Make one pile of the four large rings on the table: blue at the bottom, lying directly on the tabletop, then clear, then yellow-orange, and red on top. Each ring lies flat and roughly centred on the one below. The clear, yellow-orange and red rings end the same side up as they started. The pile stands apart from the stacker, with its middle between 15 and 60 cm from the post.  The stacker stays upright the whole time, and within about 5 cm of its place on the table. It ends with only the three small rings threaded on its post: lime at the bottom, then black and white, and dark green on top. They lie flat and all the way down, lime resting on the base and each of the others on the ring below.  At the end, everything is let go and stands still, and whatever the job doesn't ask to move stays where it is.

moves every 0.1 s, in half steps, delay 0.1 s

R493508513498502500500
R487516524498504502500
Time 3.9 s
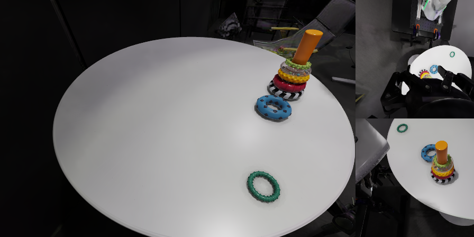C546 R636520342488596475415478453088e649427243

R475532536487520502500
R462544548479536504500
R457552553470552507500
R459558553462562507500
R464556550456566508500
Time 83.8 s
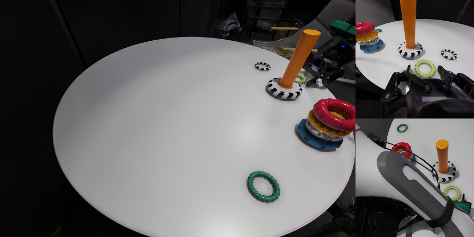C546 R605590382415549481479501598085e639474311

R495500503502508498460
R496500497502504498470
R495502495503502496480
R495502495502502498481
R496504497502500498481
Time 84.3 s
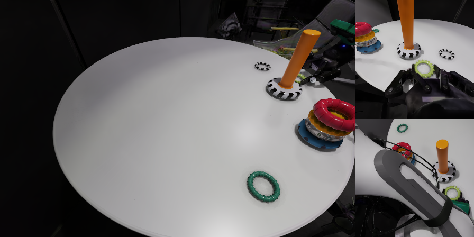C546 R604589382415550484482501598064e639472310

R498504498
hold
hold
hold
hold
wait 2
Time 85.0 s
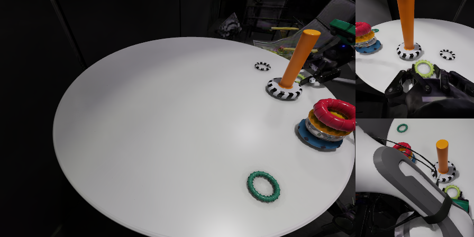C546 R604589382415550484482501598064e639472310

hold
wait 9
R505490493
R507478487
R512442488
R518406489
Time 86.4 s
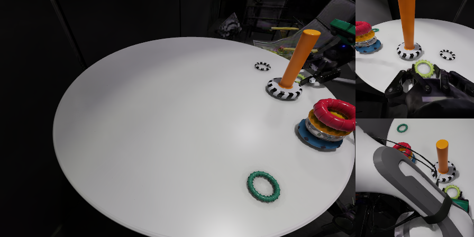C546 R604589382415550484482500598064e639470308

R523356496
R522314500
R514286492494500501490
R505276483491500502490
R489284461491500502490
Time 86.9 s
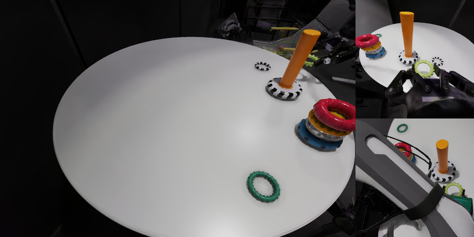C546 R608565385415551487482496598064e640459301

R474294444489500502490
R448328431489500502490
R427358425490498500490
R406408417490498500490
R394450417490500498490
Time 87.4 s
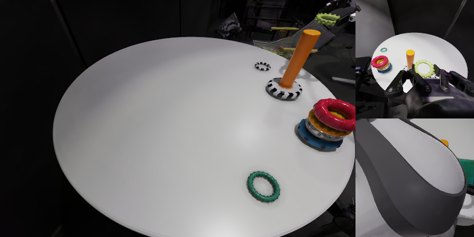C546 R600537379414550486482496598064e640445287

R403484421490502498490
R414500427492502499490
R440498440494504501490
R463490450493506503490
R480478466495506503490
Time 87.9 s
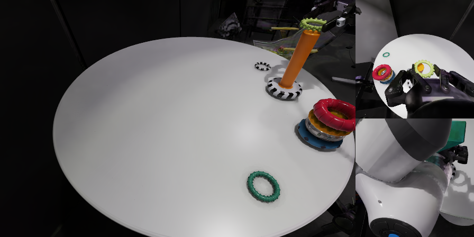C546 R585541368416552483480499598064e637440280

R490470478497504504490
R492470486
R492470490
R492470490
R491470492
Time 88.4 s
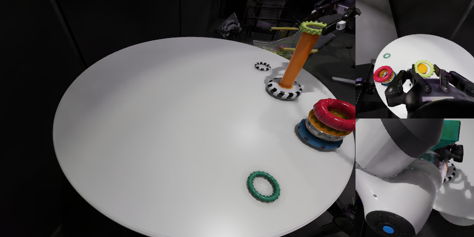C546 R585541367416551484481500598064e637438278

R491472492
R493478493
R495488495
R496496497
hold
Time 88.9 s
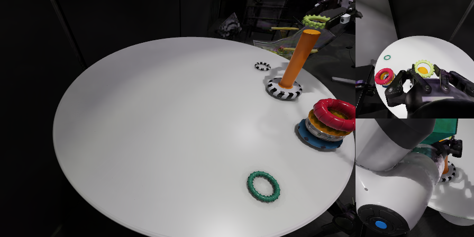C546 R584537366415550485482499598064e637437276

R500504502
R500504502
R500504502
R500504502
R500504502
R500504502
R500504502
R500504502
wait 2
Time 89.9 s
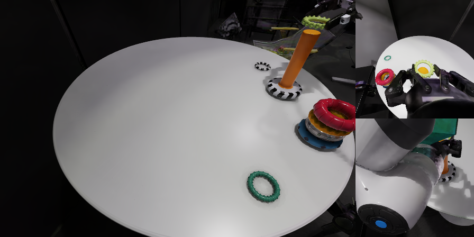C546 R584537365415550484482501598064e637437276

hold
R499498504
R499498504
R499506508
R498514512
R498524512
R500532510
R500536508
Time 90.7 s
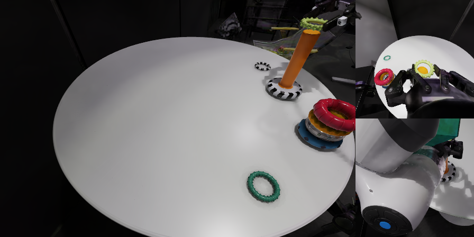C546 R584539366415550484483502598064e637438278

R500538508
R498544512
R497548516
R497568518
R498586520
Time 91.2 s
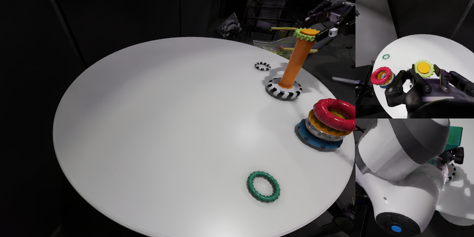C546 R583547367415549483482502598064e635442283

R499600516
R501606515
R504608511
R506606511
R509600508
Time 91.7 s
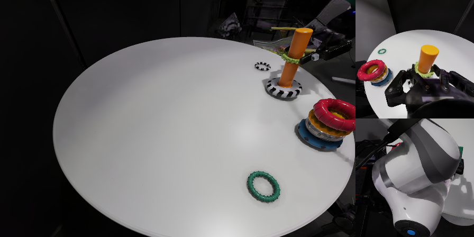C546 R582565367415550483482503598064e632449291

R511596504
R512580502
R512566500
R515548497506500501490
R516534493506500499490
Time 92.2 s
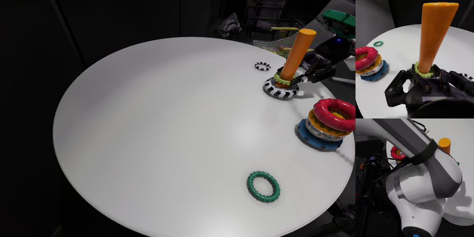C546 R583580365415549483482503598064e630456298

R515520497506502499490
R512510500506502499490
R510504502506500499490
R508502500
R508502500506500499524
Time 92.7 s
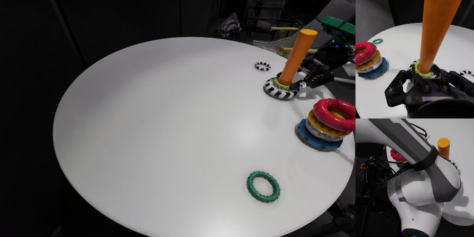C546 R583582365415550483482503598064e630458299

R508502500506500499524
R508500500504500501524
R507498497502500500515
R505498495502500500505
R501498494
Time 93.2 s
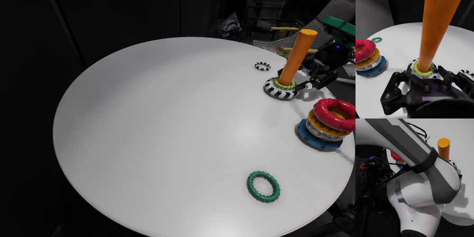C546 R584582366415550484482500598088e631458299

R499498494
R499496496
R498494498
R500494498
R500496498
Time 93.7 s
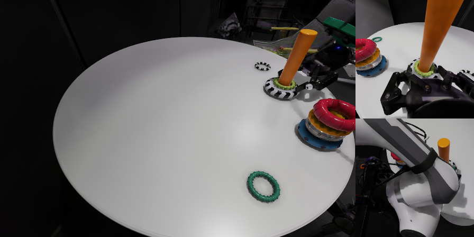C546 R584582365415550484482500598088e631457299

hold
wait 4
R510498500
R520492500
R541484518
R561476534498502500500
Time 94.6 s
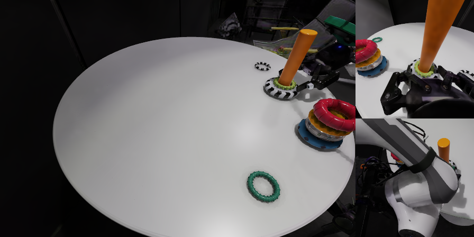C546 R586582365415550485482500598088e632457299

R571478579498504500500
R570484615496506501500
R548502643493508503500
R525528655491508502500
R501548645491504504500
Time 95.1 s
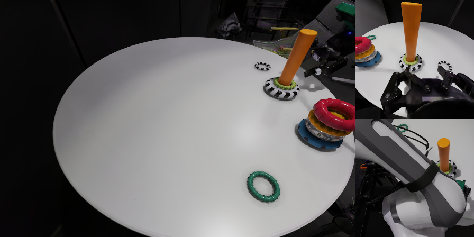C546 R597577384415552493490496599088e636461303

R483556633491502504500
R473550611491500506500
R474542593491500506500
R481528568493498507500
R487518548492498509500
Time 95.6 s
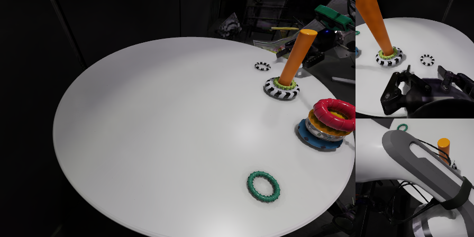C546 R595585402416553494492497600088e637476311

R492510531492498509500
R492504519492498509500
R493502513493498507500
R493502507493498507500
R491502504493498507500
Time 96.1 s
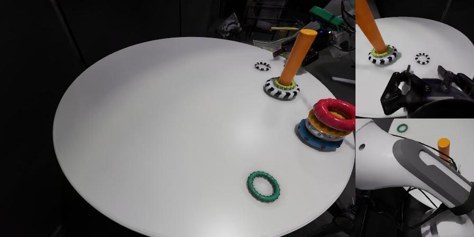C546 R595586406415553494491497600088e637481313

R491502502493498507500
R493504505493498505500
R495502505
R497500506
R499498504
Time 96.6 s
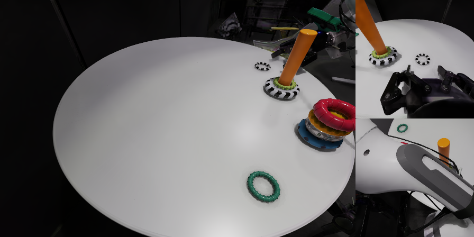C546 R594587406414550491490501600088e638484314

R500496502
R500496500
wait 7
R488502500
R478508500
R458512498
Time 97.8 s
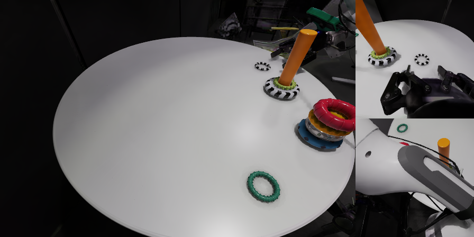C546 R594586407414550491490501600088e638485315

R444516495
R438522496
R438526496
R452528497503504494500
R466526498503504494500
